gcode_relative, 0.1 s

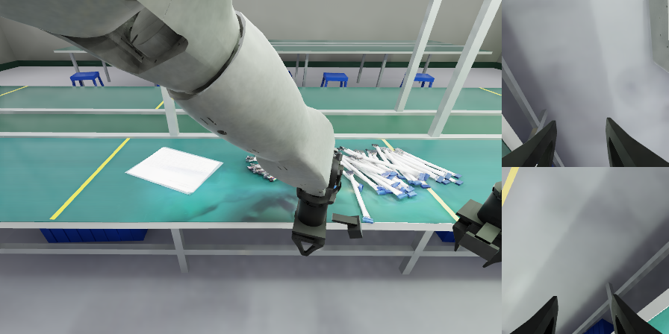R 468 -382 124, 0 0 -100, 82 57 0, 44. L 539 -71 67, 1 1 -100, -96 29 -1, 41. Base. Camera 151 58 532, 84 0 -54, 0 -100 0

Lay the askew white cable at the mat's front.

T1 G91 G1 X0.0 Y0.0 Z0.0 A0.0 B0.0 C0.0 S43.9
T2 G91 G1 X0.0 Y0.0 Z0.0 A0.0 B0.0 C0.0 S39.7
M100 (base) 4.7 -1.0 0.0
